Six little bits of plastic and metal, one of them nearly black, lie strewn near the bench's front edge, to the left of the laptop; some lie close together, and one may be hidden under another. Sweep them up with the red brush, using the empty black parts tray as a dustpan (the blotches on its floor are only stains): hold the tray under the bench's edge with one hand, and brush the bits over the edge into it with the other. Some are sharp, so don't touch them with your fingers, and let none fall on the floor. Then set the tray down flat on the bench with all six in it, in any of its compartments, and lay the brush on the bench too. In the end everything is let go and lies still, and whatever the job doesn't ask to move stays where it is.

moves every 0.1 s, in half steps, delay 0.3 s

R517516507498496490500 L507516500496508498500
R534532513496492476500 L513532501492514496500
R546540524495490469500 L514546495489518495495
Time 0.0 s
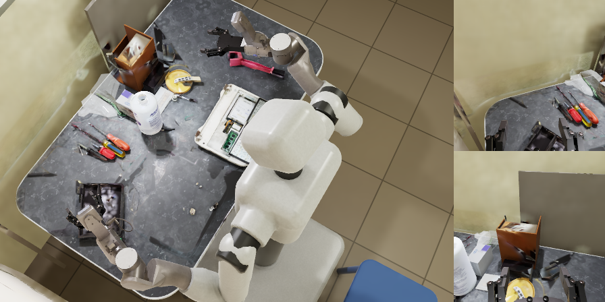C567 R481847496407525527528501596070e599867434 L395847355437524573576499566071e506876296

R546540524495490469500 L515548497489518495495
R547540525495492469500 L514550495487518495493
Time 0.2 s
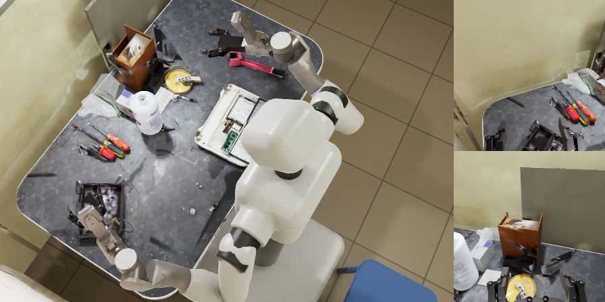C567 R482849496408530524526501597070e600865436 L397849356440526575578499563071e505875295

R548540523494490467500 L516550498487520495495
R548542523493490469495 L518550497489520495494
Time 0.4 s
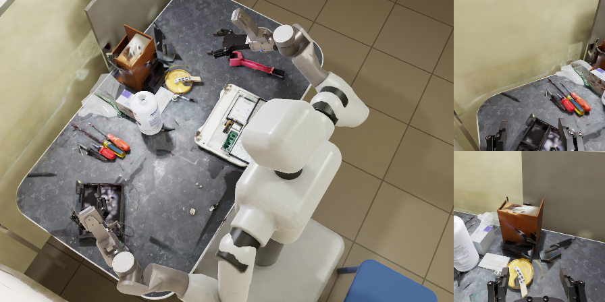C567 R487853498411540519522501598070e604861440 L398853356445529578582501557068e505874291

R549542524493492469495 L518550497489520495495
R549542524491492467494 L518552497488518494493
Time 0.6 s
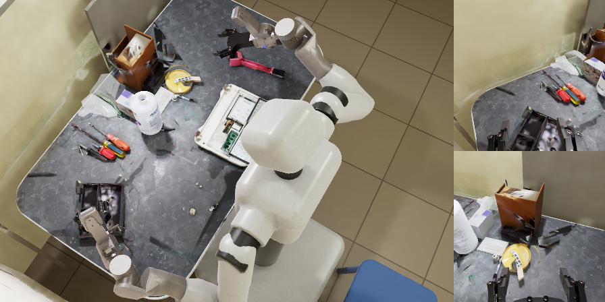C567 R491857500415550515518501598070e607856445 L400858356451533581586502552064e504873287

R548540523493492466500e521422551 L518550497489518495495
R548542523491494467500 L518550497489520495493e485472452
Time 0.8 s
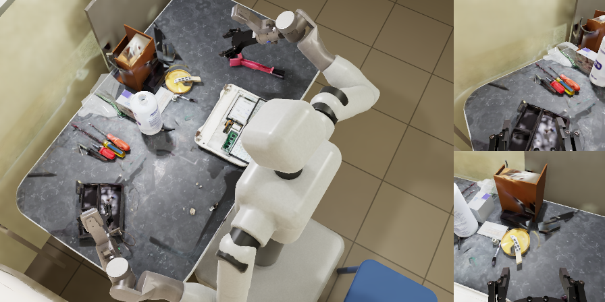C567 R496862501420560511515502599068e610850450 L402862356457537583589502545061e503871283

R549544522491494467500 L518550497489518495495e482468447
R549544522489496466495 L515552494489516495494
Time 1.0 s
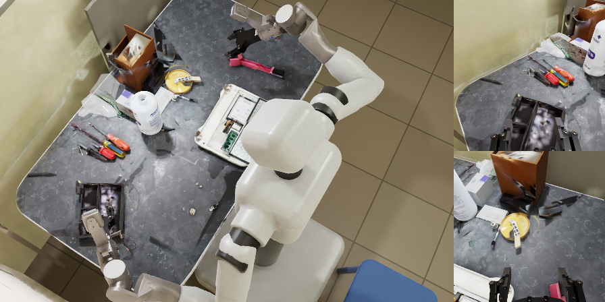C567 R501866503427568506512504599065e612844455 L403867355463541584592503539057e502869280

R551544520489498466495 L518548497491514494500
R550544519487500465493 L514542500492512496495
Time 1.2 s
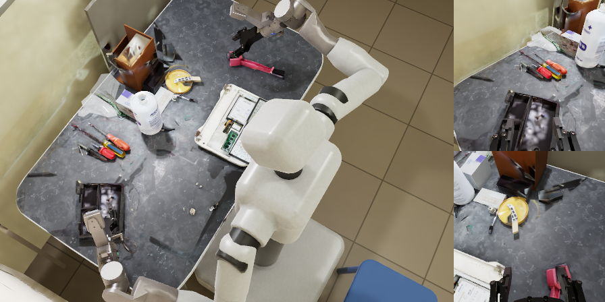C567 R505870505435576502510506599064e613836460 L405871356470543585595503532053e501867276

R549544517486502463495e481418543 L514540500493512497500e488476469
R549542514489506464494e476420539 L513538498493510497500e487472465
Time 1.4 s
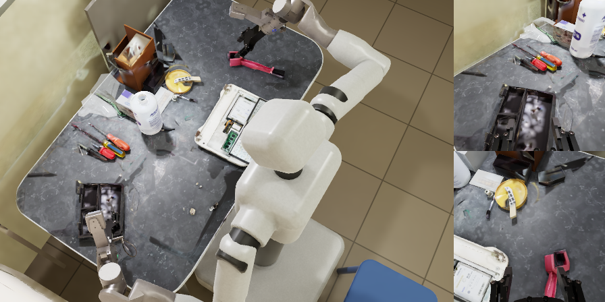C567 R510874507444583498510509599062e612830464 L407876355475547585596502527050e499865273

R551544513491508463500 L513540494493508497500
R546544507493510466495 L513534498493508497500
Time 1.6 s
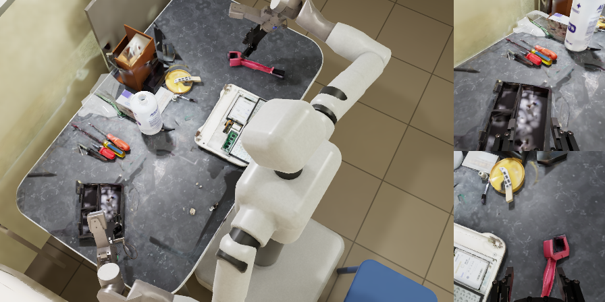C567 R515878508454589494511513599058e611823468 L408879356479549585597502523048e498863271

R543538509497510468500 L512532499495508496500
R535532505498508472500 L509528499496508498495e486480480
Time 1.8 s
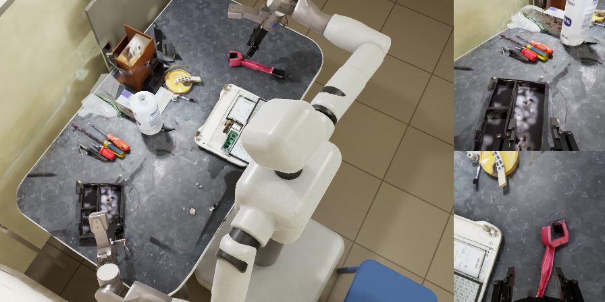C567 R520882510465593491515515598055e609816471 L409883355482551584598502519047e497861268

R536530506499508471500 L506526498496506498495e487478478
R536530502499508474500 L508528497494506499500
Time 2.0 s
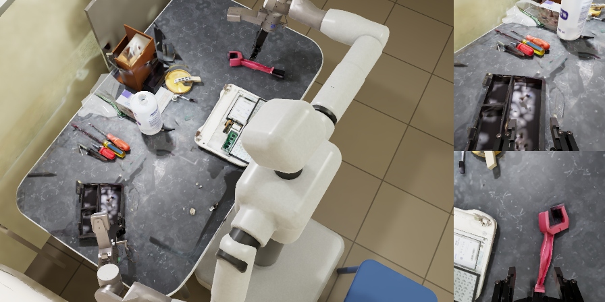C567 R524886510476596490520516597052e606809474 L411886355485552584599501517047e497860267

R532530500500508476500 L509524499496504498500
R526526499501508480495 L506520498497504500500
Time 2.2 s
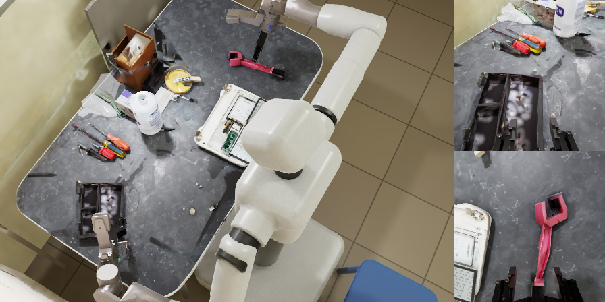C567 R527889510484598489525515596051e602802476 L411888355488553584599501514044e495859266

R523522498500506483495e463466509 L507520500497504500500e491486487
R522520499500506486500e461466508 L506518498497504500500e488482486
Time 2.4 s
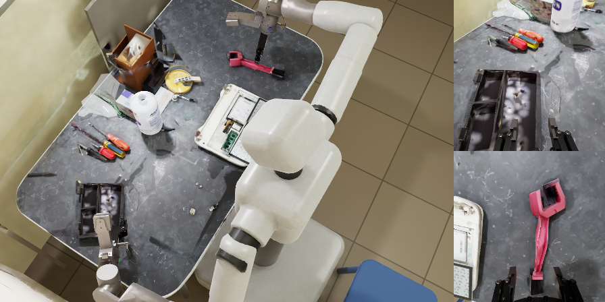C567 R530892510492599489529513595051e598798478 L412891355489554583599501512042e495857264

R521514505501504484500 L506518498
R512508504502502489500 L503512498499502498500
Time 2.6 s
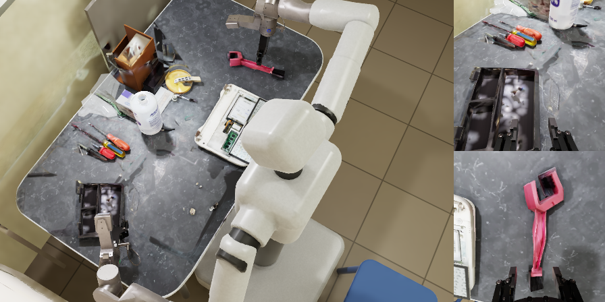C567 R532894510498599489533511594049e595796479 L413892355491555583599501511042e494857264

R510510500501502492500 L503510498
R509510499500504493500 L502510499497502500500
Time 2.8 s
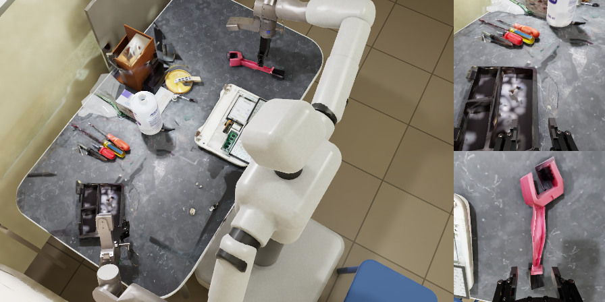C567 R534896510502599489535510593047e592793479 L414894355492556583600501510042e493855263

R507508500500504493500e475480503 L503510500e489488491
R508508501501504492500e471476504 L503510500497502500500e489486491
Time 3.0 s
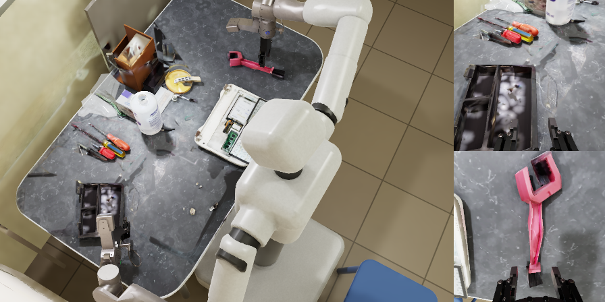C567 R535897510506599489536508593047e590792480 L414895355492556583600500509042e493855263

R512508504503502490500 L503514498
R508506501501502494500 L502508499
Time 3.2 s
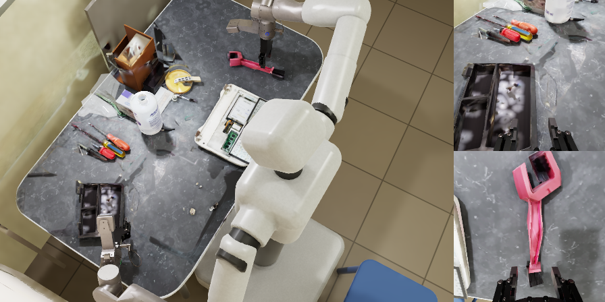C567 R536898509508599489538508592047e588791480 L414896355493556582600500508042e493855262

R504504499
hold
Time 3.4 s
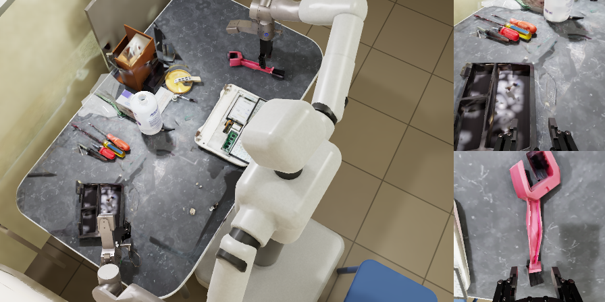C567 R537899509510599489539506592047e586789480 L415897355494557582600500508042e492854261

hold
hold
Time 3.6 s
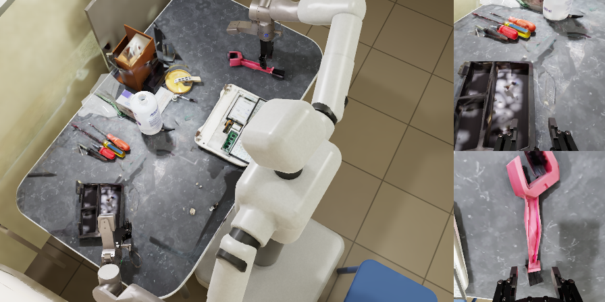C567 R538900509512599489540505592047e585789481 L415897355494557582600500507042e492853261

R502516499502498499492 L499518506500500500490
R504534495500498500492 L498534514500500500490
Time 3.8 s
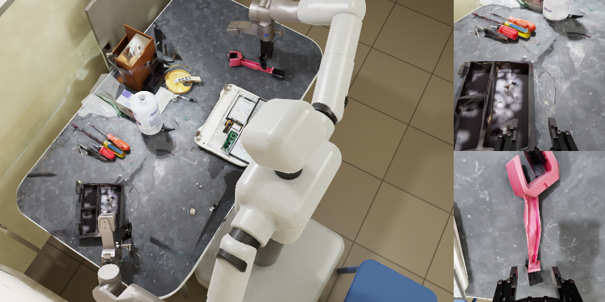C567 R538900509512599489540505592047e585789481 L415897355494557582600500507042e492854261

R508542490500498500490 L500542517502500499490
R509542491500500500494 L500538517502500499495
R506538491500500500494 L499534516500500500494
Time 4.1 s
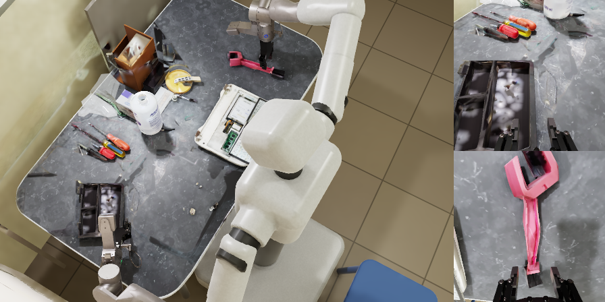C567 R538901509512599490539505592043e584789481 L414900356494557582600500508037e492854262

R507536493 L499530516
R503520498499500498466 L500518510500500500472
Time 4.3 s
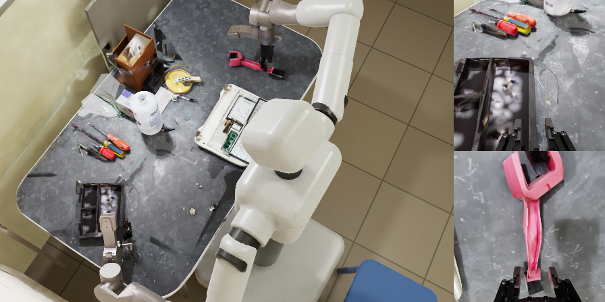C567 R538905509512599490539504592038e583791481 L414904357494557582600500507031e491856264

R502508499499500498467 L501506504500498497473
R498500501500500500479 L498500501500498500484
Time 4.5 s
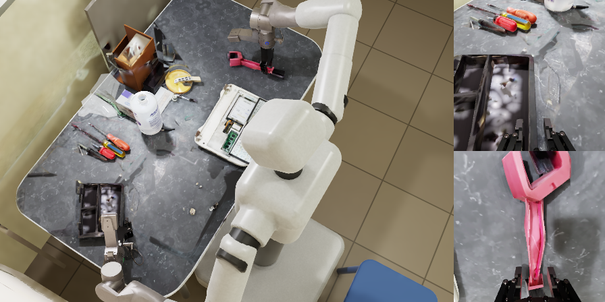C567 R539909508512599490539504592035e582792482 L414907359494557582600500507028e491857265

R498500501500500500487
R500500500500500500487
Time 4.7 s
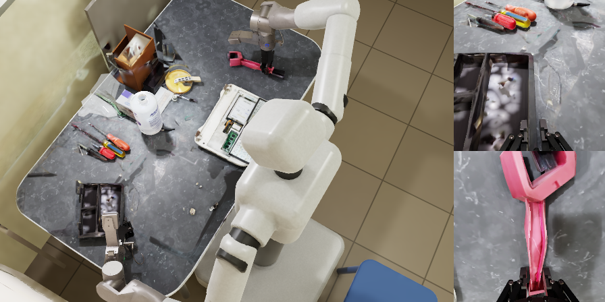C567 R539911508512599490539505592018e581792482 L414909359494557582600500508011e491857266

R499500498500500500487
R499486498502500506490 L506490498
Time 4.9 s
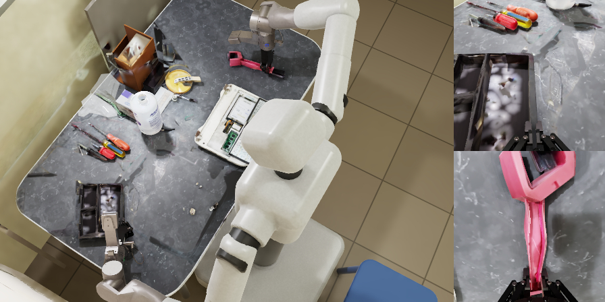C567 R539911508513599490539505592014e581792482 L414909360493557582600500508005e491858266

R497472500502500510490 L509482496
R498452501506502515490 L513468494
R496440501508502521490 L514458492
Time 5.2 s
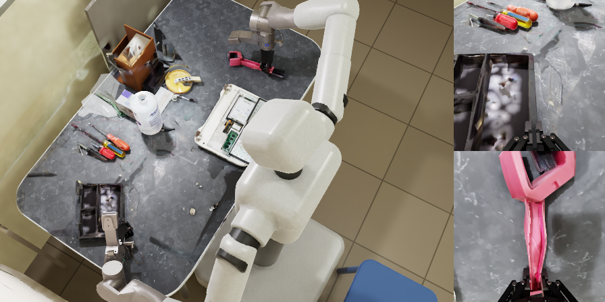C567 R539910508512599490539504592014e582792482 L414908359493557582600500508005e491857266

R489460498504502517490e565514478 L511470495
R477482494501502512490e511490495 L503488498
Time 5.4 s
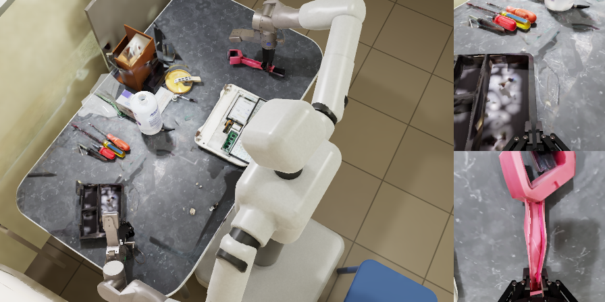C567 R540907508509599492539504592014e588793480 L415907359493558581600500509005e492857265

R496492505
hold
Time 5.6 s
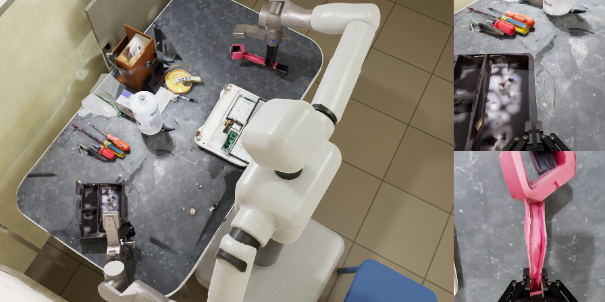C567 R540903508504600494539504592014e597796478 L417903358493557582600500509005e493856263

hold
hold
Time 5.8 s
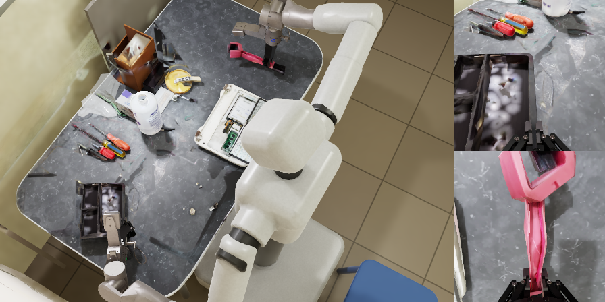C567 R539901508501600495539505592014e598795477 L417902358493558581600500508005e493855263

R487492482495494506490 L524498488500502500496
R473484465489488512490 L547498479
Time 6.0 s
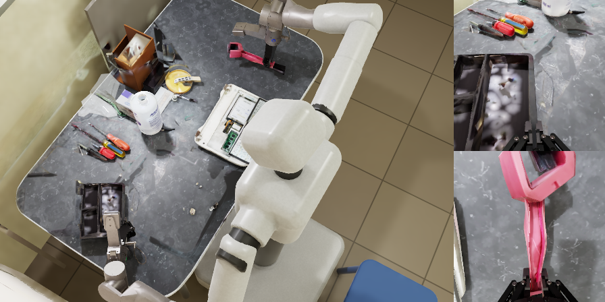C567 R539901508501600495539504592014e598795477 L417902358493558581600500508005e493855263

R466480458489488515490e499468496 L560500475500504500496
R467480457490488517490e494458495 L561500472
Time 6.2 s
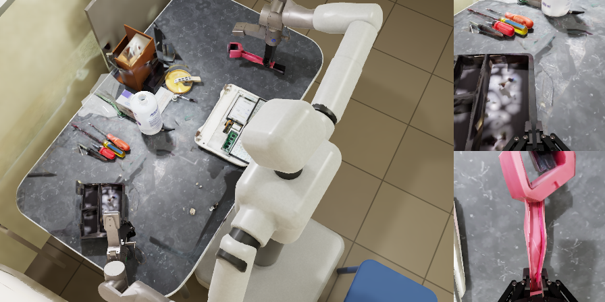C567 R538901507500600494538505592014e599795477 L418902358493557582600500508005e494855262

R473478458492486516490 L561500472500504500496
R473478458492486516490 L561502472
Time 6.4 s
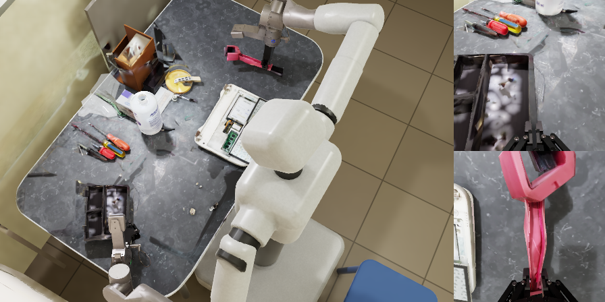C567 R535899503496599490534511593014e599794477 L422902356494558582600500507005e498854260

R470478457493488517490 L561500472500504500496
R472480456492488520490 L561502472
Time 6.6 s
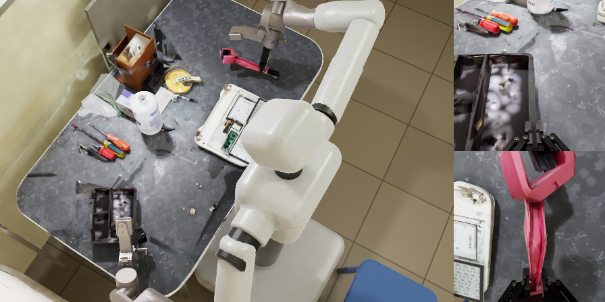C567 R532898498490598485529517594014e599790476 L428902353495557582600501506005e503852257

R472480454493488522490 L561500472500504500496
R472482454493488522490 L563500471500506500496
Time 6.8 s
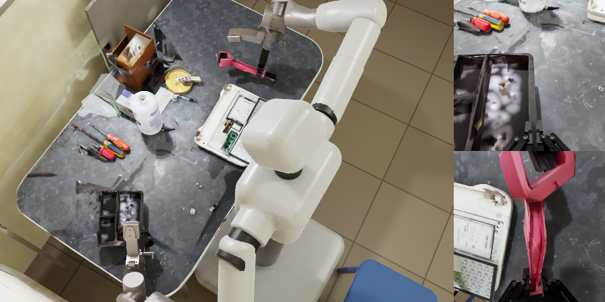C567 R529896494485597482523521595014e599788476 L434901350496557582600501505005e508850255

R473482451493490522490 L560500470500506500496
R474484452494490523490 L560502470500506500496
